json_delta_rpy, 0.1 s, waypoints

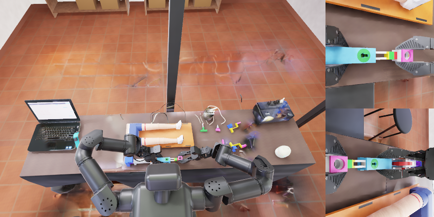R 296 -140 37, -1 75 -66, 100 1 -1, 28. L 294 -2 23, 0 -50 -86, -100 -1 1, 30. Camera -82 -1 1339, 53 -2 -84, -4 -100 0

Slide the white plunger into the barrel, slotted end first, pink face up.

{"right": {"position": {"x": -1.0, "y": 3.0, "z": 0.0}, "rotation": {"roll": -0.1, "pitch": -0.1, "yaw": 0.2}, "grip": 0.16}, "left": {"position": {"x": -0.1, "y": 0.5, "z": 0.1}, "rotation": {"roll": 0.4, "pitch": -0.2, "yaw": -0.2}, "grip": 0.17}}
